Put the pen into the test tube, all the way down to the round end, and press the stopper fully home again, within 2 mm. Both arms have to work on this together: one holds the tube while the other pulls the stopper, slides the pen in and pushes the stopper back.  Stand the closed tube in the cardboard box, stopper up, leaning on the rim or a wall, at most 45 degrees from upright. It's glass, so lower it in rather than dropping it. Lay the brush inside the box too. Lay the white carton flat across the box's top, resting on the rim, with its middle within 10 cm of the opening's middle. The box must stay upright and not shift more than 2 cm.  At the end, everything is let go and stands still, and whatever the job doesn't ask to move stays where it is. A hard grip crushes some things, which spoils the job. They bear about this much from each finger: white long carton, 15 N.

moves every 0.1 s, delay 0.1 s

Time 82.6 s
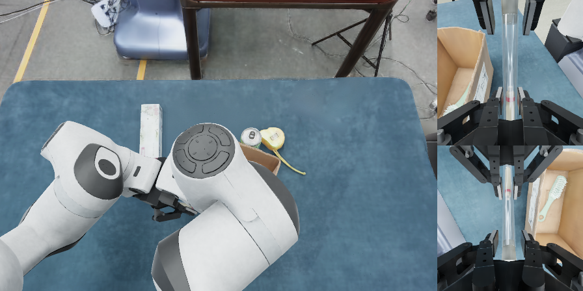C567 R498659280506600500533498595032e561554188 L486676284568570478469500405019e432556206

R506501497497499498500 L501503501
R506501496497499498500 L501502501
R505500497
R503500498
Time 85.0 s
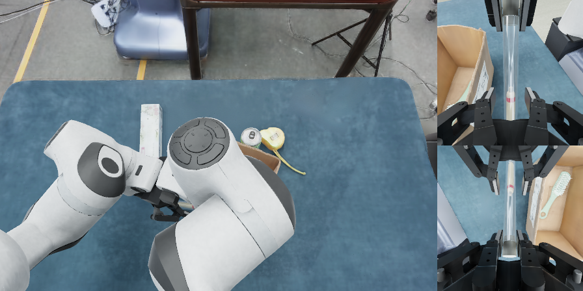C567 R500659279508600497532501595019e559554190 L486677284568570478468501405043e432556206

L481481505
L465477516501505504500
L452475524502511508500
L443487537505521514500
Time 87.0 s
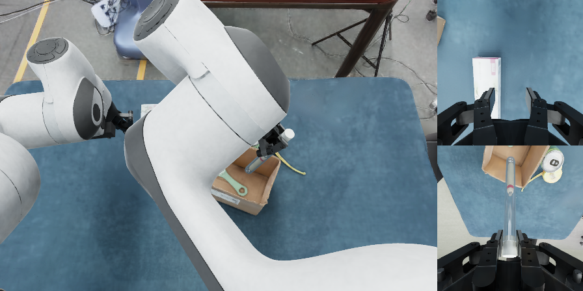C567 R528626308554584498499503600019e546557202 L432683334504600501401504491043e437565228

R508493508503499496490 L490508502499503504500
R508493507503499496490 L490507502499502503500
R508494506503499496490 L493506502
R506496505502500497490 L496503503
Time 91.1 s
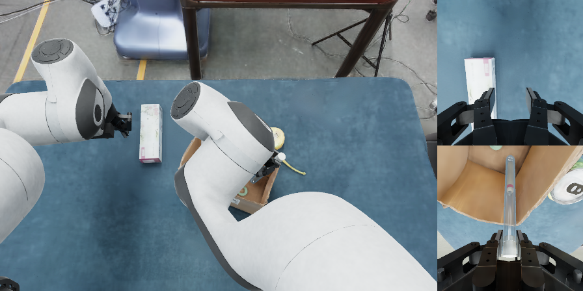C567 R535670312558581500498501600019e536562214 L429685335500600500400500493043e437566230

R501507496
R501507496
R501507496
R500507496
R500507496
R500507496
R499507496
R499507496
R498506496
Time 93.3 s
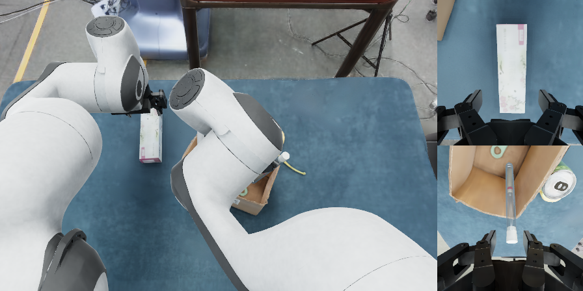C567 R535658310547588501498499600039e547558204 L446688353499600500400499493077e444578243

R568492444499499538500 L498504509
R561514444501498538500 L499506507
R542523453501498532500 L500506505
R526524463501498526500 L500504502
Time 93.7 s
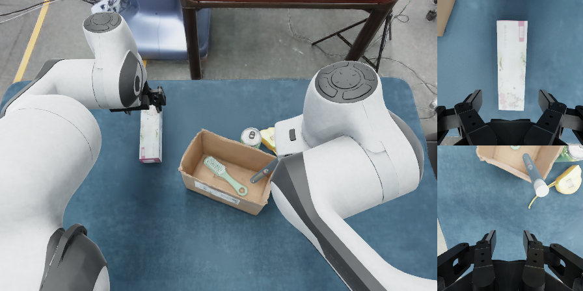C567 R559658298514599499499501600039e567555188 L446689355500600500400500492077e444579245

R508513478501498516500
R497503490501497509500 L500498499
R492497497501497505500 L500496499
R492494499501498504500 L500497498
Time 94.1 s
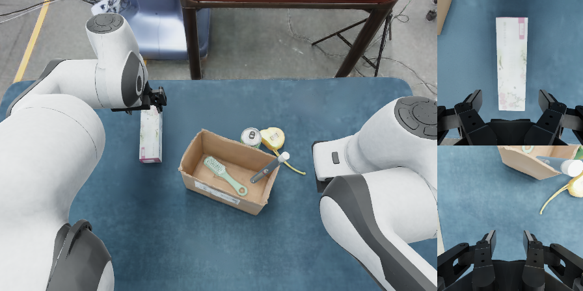C567 R563663292503600499499501600039e574557182 L446690356500600500400500493077e445580246

R493494499500498504500 L500497498
R493494499500498503500e498500495 L500498497
R495494499500498503500 L501498497
R498494499 L501498497
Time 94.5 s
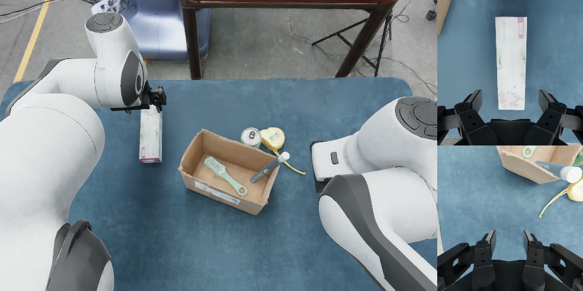C567 R561663292500600500497500600039e574557182 L446690356500600500400500493077e445580246

R502496499 L501498497
R504497499 L501498497
R503498498 L500499497
R501499498 L500500497
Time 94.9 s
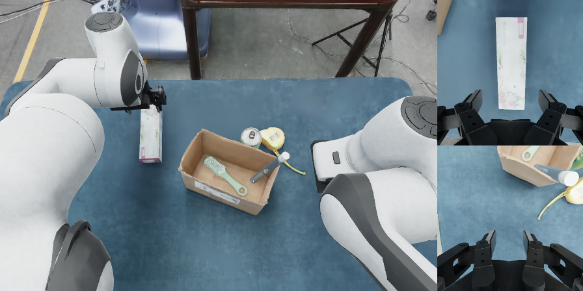C567 R561661292499600500497500600039e574557181 L446689356500600500400500493077e445580245

L500501497
L500501497
L500501498
hold
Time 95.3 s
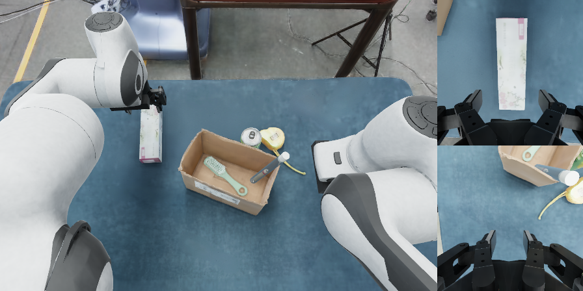C567 R561661292499600500497500600039e574557180 L446689355500600499400500493077e445580245

hold
hold
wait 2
L499512496
L499523492
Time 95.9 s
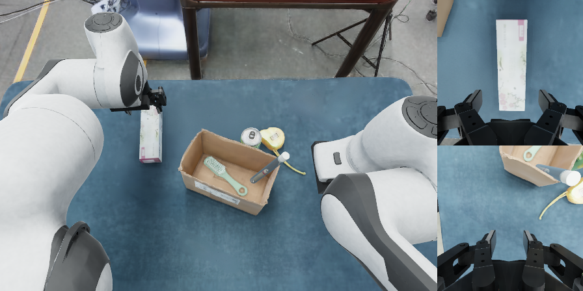C567 R561661292499600500497500600039e574557180 L446689355500600499400500493077e445580245

L499536487
L500545485
L501545488
L502543493
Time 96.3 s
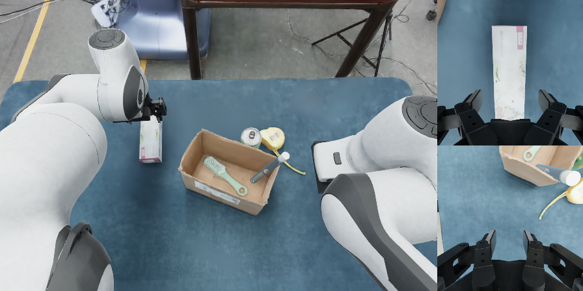C567 R561661292499600500497500600039e574557180 L445699349500600499400500493077e445580245

L502538500
L502533505
L502531508
L502529509
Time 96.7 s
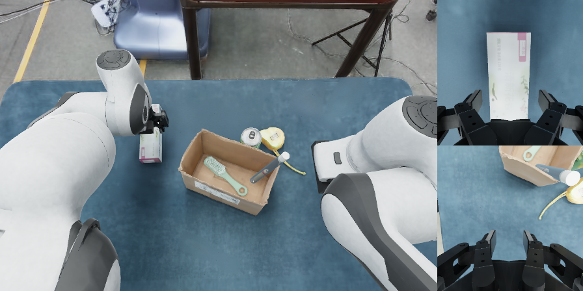C567 R561661292499600500497500600039e574557180 L445708347499600499400499493077e446582247

L502523509
L501516510
L501510510
L502507511
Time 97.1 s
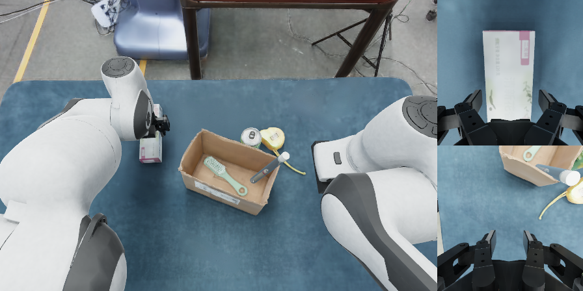C567 R561661292499600500497500600039e574557180 L445712347499600498400499493077e446584249

L502506511
L502506510
L502506510
L501506508
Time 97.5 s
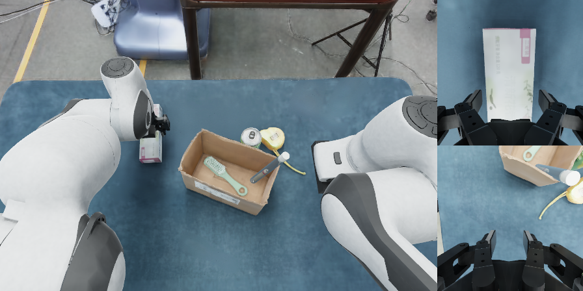C567 R561661292499600500497500600039e574557180 L445713348500600499400500493077e446585249

L501504506
L501503504
L501501502
hold
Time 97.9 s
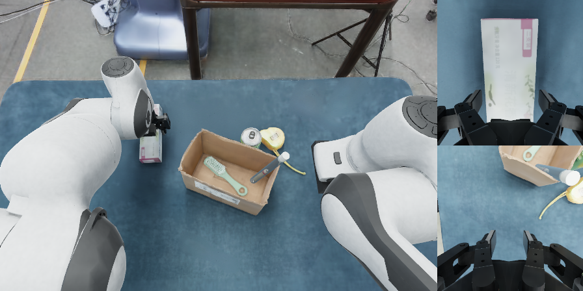C567 R561661292499600500497500600039e574557180 L446714350500600500400500493077e446586251

L500498499
L500498498
L500498498
L500498498
L500498498
L500498498
L500498498
L500498498
L500498498
L500498498
L500498498
L500498498
L499499498
L499499497
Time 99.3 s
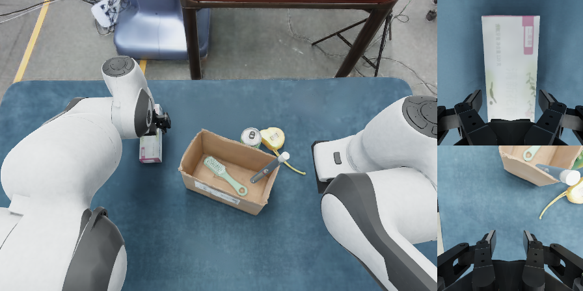C567 R561661292499600499497501600039e574557181 L446714350500600500400500493077e446587251

L499500497
L499500497
L499500497500499500479
L499500497500499500479
L499500497500499500480
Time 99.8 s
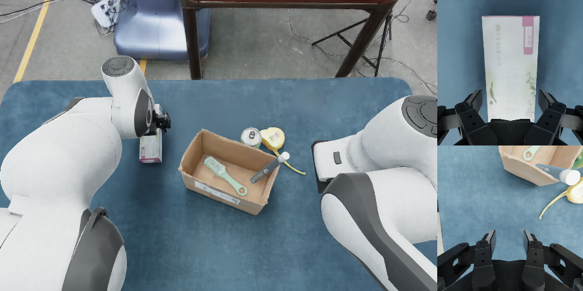C567 R561661292499600499497501600039e574557181 L446714350500600500400500493061e446586251

L500500498500499500495
hold
hold
L502484500500500500500
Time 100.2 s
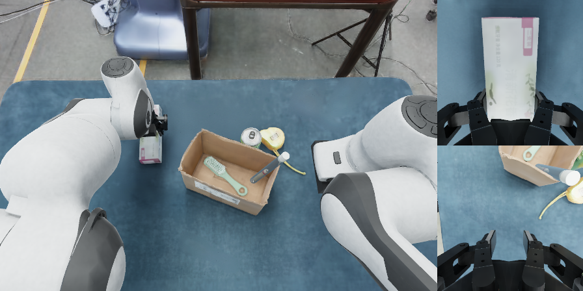C567 R561661292499600499497501600039e574557181 L446714349500600500400500493056e445585250

L503469500500501500500
L513446492500508500500
L521428485500515501500
L528416477500522502500
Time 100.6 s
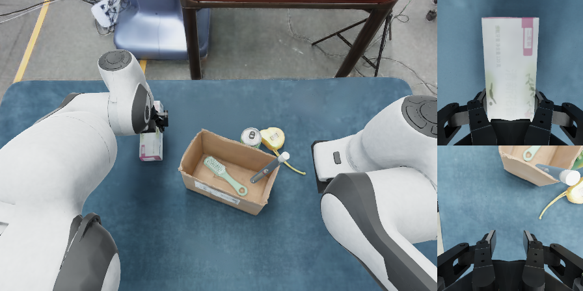C567 R561661292499600499497501600039e574557181 L449703349502600500400502497056e445580245

L532411471500526502500
L536413467501527502500
L537417466501527502500
L545432460501524502500
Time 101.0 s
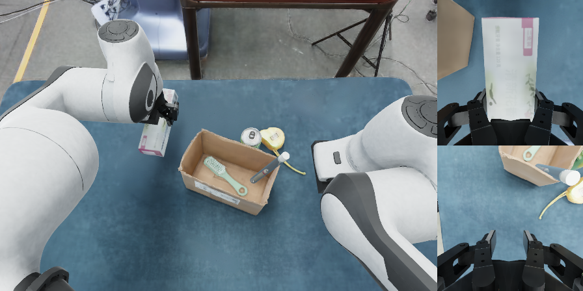C567 R561661292499600499497501600039e574557181 L462676341502600500402502521056e443569232

L553445456500521503500
L562467452500514503500
L568484449500510503500
L569497449501505504500
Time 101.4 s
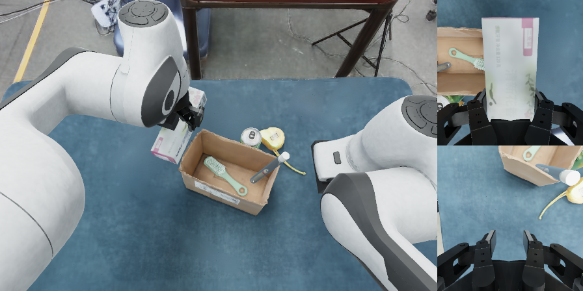C567 R561661292499600499497501600039e574557181 L482660328504600499407504537056e443562220

L568503450501502504500
L555503461502501504500
L542502472503500503500
L521500489503500503500
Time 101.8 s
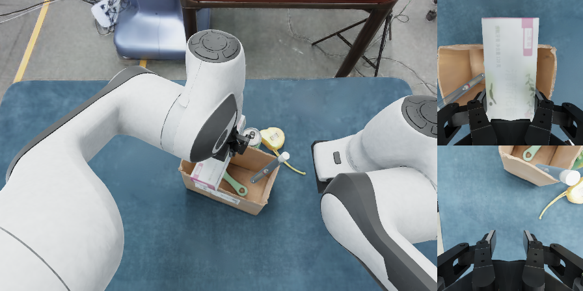C567 R561661292499600499497501600039e574557181 L504661312502600497408503539056e445560215

L505499501503500502500
L496499508504500502500
L493499509504500502500
L494499509504500502500
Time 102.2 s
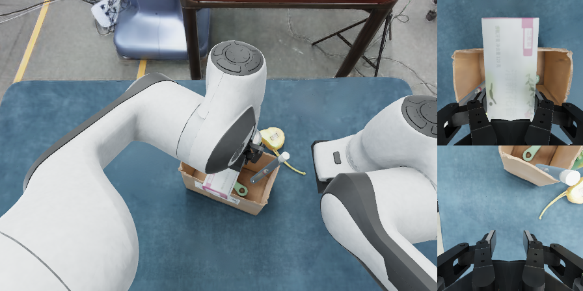C567 R561661292499600499497501600039e574557181 L507661310502600497408503539056e446560214

L494499509504500502500
L496499507503500501500
L498499504
hold
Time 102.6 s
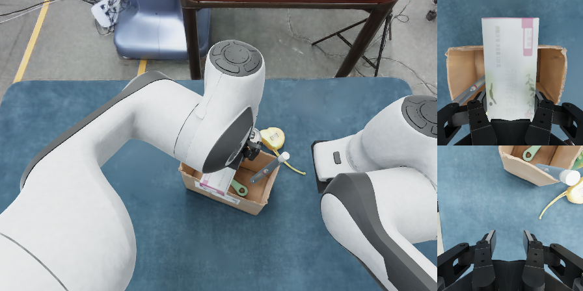C567 R561661292499600499497501600039e574557181 L505661312501600500408500539056e446560214

hold
hold
hold
hold
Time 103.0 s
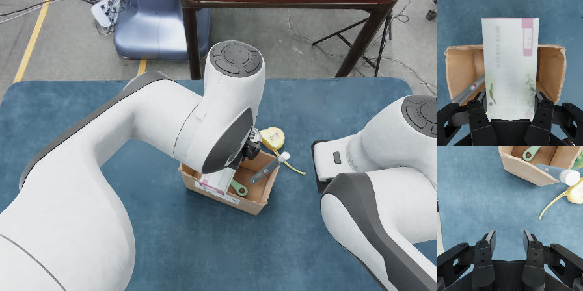C567 R561661292499600499497501600039e574557181 L505661312500600500408500539056e446560214

hold
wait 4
L500511500
L500522499500499500500
L501531499
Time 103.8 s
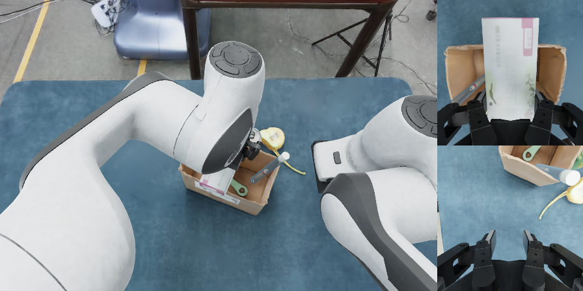C567 R561661292499600499497501600039e574557181 L505662312501600501408500539056e446560214

L501537499
L502535502
L503531504
L503521505
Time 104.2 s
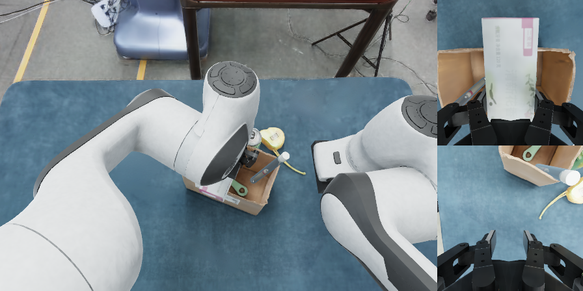C567 R561661292499600499497501600039e574557181 L504671310501600501408500539056e447561215

L503513505
L503507505
L503504505
L503504505
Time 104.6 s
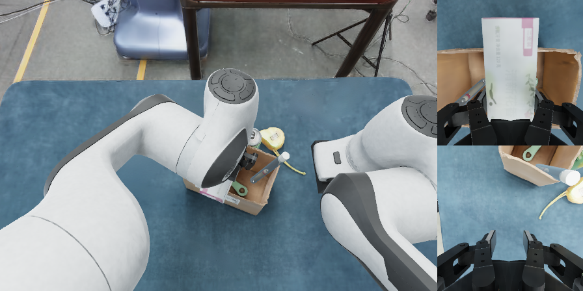C567 R561661292499600499497501600039e574557181 L504673310501600501408500539056e448562217

L503504505
L503504505
L503504505
L503502504
L503501504
L503499503
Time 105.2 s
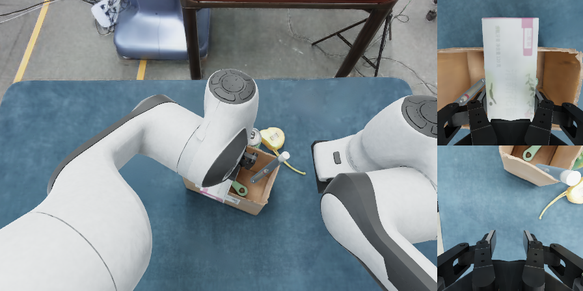C567 R561661292499600499497501600039e574557181 L505674311500600501408500538056e448562218

L502499501
hold
hold
L499499498
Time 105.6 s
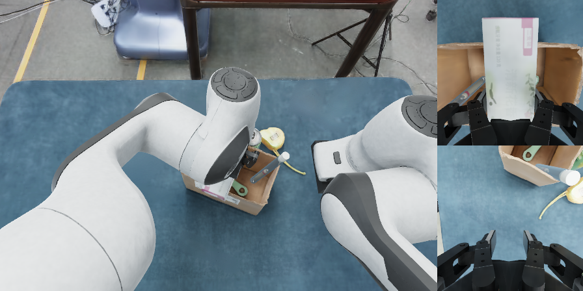C567 R561661292499600499497501600039e574557181 L505674312500600501408500539056e449563218

L499499498
L499499498
L499499498
L499499498
L499499498
L499499498
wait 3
L499499499500500500523
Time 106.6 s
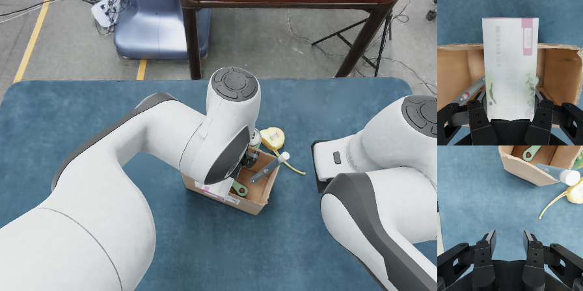C567 R561661292499600499497501600039e574557181 L505675312500600501408500539056e449563218

L499499499500500500523
L499499499500500500522
L500499500500500500509
L500488500
